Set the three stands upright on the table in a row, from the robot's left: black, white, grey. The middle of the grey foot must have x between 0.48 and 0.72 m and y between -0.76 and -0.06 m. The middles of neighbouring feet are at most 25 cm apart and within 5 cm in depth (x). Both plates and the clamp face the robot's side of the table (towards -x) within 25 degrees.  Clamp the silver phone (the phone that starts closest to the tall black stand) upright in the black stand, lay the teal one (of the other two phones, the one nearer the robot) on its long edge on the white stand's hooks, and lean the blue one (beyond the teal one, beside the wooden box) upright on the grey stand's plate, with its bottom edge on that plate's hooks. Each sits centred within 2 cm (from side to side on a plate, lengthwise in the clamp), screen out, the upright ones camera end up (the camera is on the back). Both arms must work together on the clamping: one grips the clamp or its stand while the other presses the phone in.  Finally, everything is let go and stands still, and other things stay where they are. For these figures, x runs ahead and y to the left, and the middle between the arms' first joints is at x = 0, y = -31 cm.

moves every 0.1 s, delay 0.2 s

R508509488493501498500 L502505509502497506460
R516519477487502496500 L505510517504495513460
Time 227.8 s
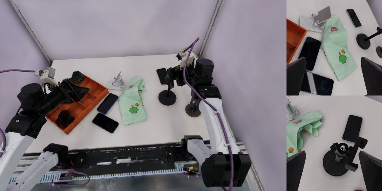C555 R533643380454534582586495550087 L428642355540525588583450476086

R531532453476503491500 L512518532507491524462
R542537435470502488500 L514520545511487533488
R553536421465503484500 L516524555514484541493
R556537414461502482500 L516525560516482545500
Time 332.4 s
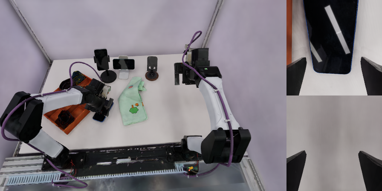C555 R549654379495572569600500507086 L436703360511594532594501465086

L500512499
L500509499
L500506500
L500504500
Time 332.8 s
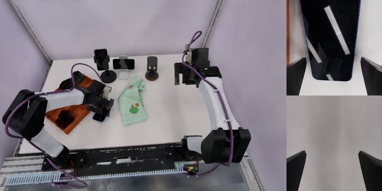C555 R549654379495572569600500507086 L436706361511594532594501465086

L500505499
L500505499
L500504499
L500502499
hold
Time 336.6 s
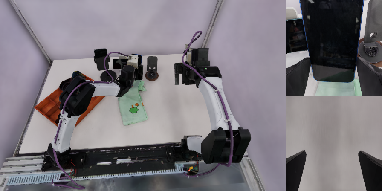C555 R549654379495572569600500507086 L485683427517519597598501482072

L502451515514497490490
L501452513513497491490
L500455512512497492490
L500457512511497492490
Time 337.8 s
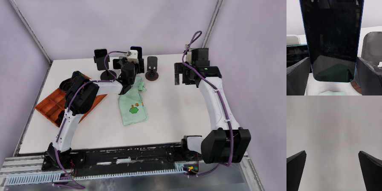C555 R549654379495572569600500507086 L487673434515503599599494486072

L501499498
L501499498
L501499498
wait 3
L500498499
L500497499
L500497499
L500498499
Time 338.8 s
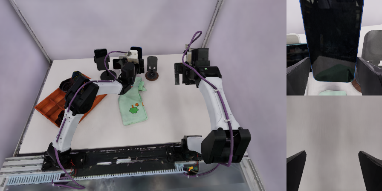C555 R549654379495572569600500507086 L487673434515504599599494486072

hold
L501503500
L501504500
L501504500
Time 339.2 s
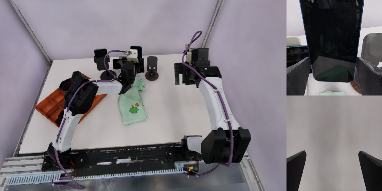C555 R549654379495572569600500507086 L487672434515503599599494486072

L510505499500499501490
L519506498501498502490
L530507498501496502490
L539509499502495503490
L545521498500495505490
L543535497498494509490
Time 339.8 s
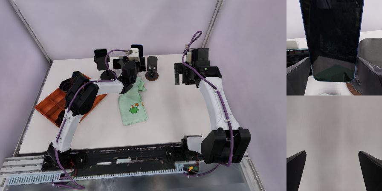C555 R549654379495572569600500507086 L491668434513500599599492487072

L538540501496495509490
L534537506497497507490
L525534511497498506490
L518531514497499506490
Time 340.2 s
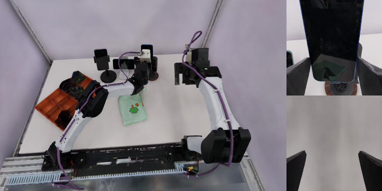C555 R549654379495572569600500507086 L505668433511497599599492489072

L510531516496499506490
L506532517496498506490
L505529515498498504490
L503526514500497502490
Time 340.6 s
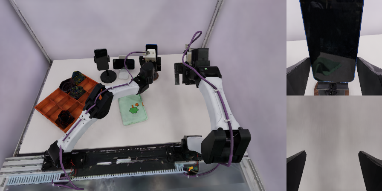C555 R549654379495572569600500507086 L511670436511497599599491489072

L500530509499498503490
L498532505498498504490
L496536503497498505490
L495541502496498506490
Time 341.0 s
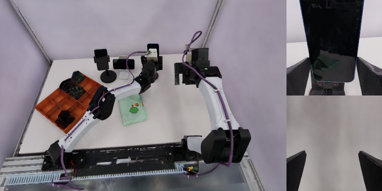C555 R549654379495572569600500507086 L514670438511495599599490489072

L495541502496498506490
L495539502496498506490
L496533503497498505490
L496531503498498505490
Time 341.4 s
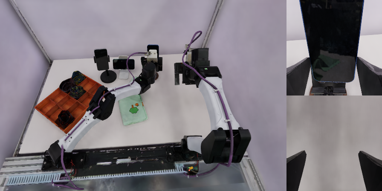C555 R549654379495572569600500507086 L513673438511497599599491489072

L496531503498498505490
L496531503498498504490
L496529503498498504490
L497523502498499504490
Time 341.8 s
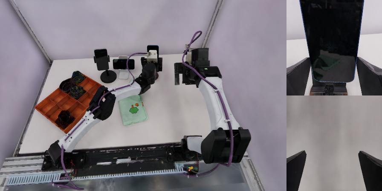C555 R549654379495572569600500507086 L513674438511497599599492489072

L497510502
L498501502
L498501501
hold
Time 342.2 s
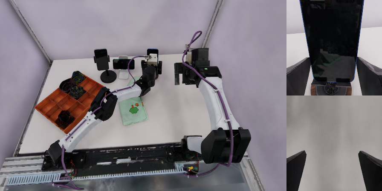C555 R549654379495572569600500507086 L513680439510499600599495490072

hold
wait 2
L500509499497500502515
L500516498496500504515
L500521497495500505515
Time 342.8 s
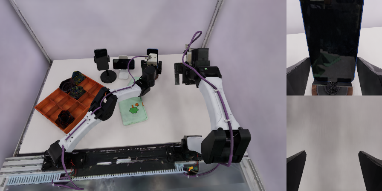C555 R549654379495572569600500507086 L512680439510499600599495490072

L501526496493500506500
L501526496494501506500
L502524496494501506500
L502510496496500503500
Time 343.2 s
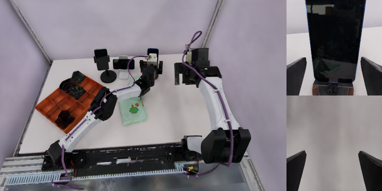C555 R549654379495572569600500507086 L512681439509499600599496491086

L503496496498500501500
L500465495504499495500
L498435494511497490500
L498435469510501490500
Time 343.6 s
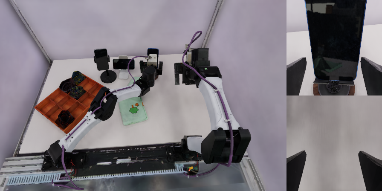C555 R549654379495572569600500507086 L512682439509500600600497491086

L500435445509505492500
L482443429506508495500
L471443426507509495500
L457451431506510496500
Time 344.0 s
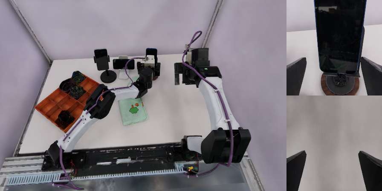C555 R549654379495572569600500507086 L507679432509499600600497491086

L448458438505510497500
L444466443504511498500
L442470445503512499500
L441477446501512501500
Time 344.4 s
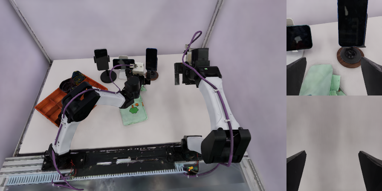C555 R549654379495572569600500507086 L491671409515500599599499485086

L443484445499513503500
L445491442497514504500
L446498440495515505500
L446502440493515505500
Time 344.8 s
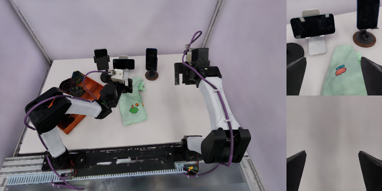C555 R549654379495572569600500507086 L468667392523502597597501477086

L446505440492515505500
L449493447497512501500
L452485453501510499500
L463480465504507498500
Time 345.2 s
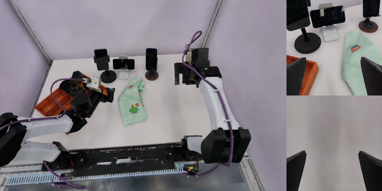C555 R549654379495572569600500507086 L446661375530502595595501470086

L472482475504504498500
L491500486499505501500
L503516493494505503500
L509525497491506504500
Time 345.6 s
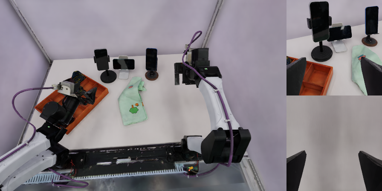C555 R549654379495572569600500507086 L430645365529484594595499470086

L509522498492505503500
L508518498493504502500
L507516498494504502500
L506514498495503502500
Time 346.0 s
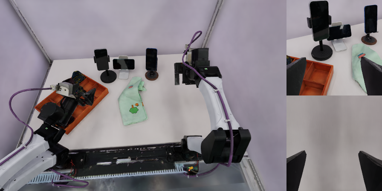C555 R549654379495572569600500507086 L430647364531486594595500468086

L505510498496503501500
L503504499
hold
L501498500
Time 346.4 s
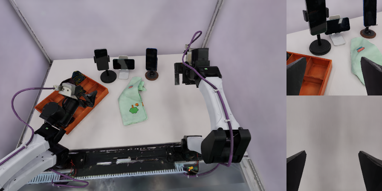C555 R549654379495572569600500507086 L431651364534491594594500466086

L500497500
L500496500
L500496500
L499496500
